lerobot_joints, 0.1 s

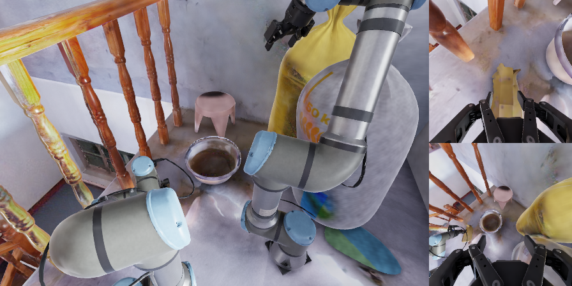R joints 46 -100 42 -50 -69 -43, 373 -354 722, 48 3 -88, 3 -100 -2, 87. L joints -91 -87 -137 -27 86 -2, 433 141 102, 33 -9 -94, -2 -100 9, 62. Camera -278 136 997, 69 -28 -67, -37 -93 0
{"right_j1.pos": 45.7, "right_j2.pos": -100.5, "right_j3.pos": 41.7, "right_j4.pos": -49.6, "right_j5.pos": -69.4, "right_j6.pos": -42.8, "right_grip.pos": 100, "left_j1.pos": -91.4, "left_j2.pos": -86.7, "left_j3.pos": -137.5, "left_j4.pos": -27.4, "left_j5.pos": 86.1, "left_j6.pos": -1.9, "left_grip.pos": 70}

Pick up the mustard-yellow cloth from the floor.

{"right_j1.pos": 45.7, "right_j2.pos": -100.5, "right_j3.pos": 41.7, "right_j4.pos": -49.6, "right_j5.pos": -69.4, "right_j6.pos": -42.8, "right_grip.pos": 100, "left_j1.pos": -89.6, "left_j2.pos": -86.3, "left_j3.pos": -138.6, "left_j4.pos": -26.3, "left_j5.pos": 83.2, "left_j6.pos": -0.1, "left_grip.pos": 70}
